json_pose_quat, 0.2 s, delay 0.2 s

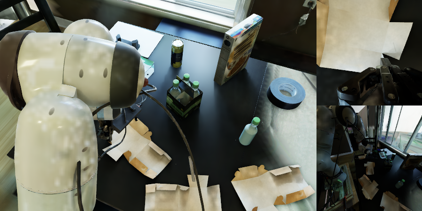R 429 137 35, -22 5 -98, -94 27 22, 2. Camera 0 -175 955, 56 14 -81, 24 -97 0
{"arm": {"position": [0.429, 0.137, 0.035], "rotation": [0.073, 0.598, -0.793, -0.084], "gripper": 0.002}}

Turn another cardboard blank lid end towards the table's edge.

{"arm": {"position": [0.500, 0.156, 0.038], "rotation": [0.041, 0.337, -0.935, -0.107], "gripper": 0.000}}
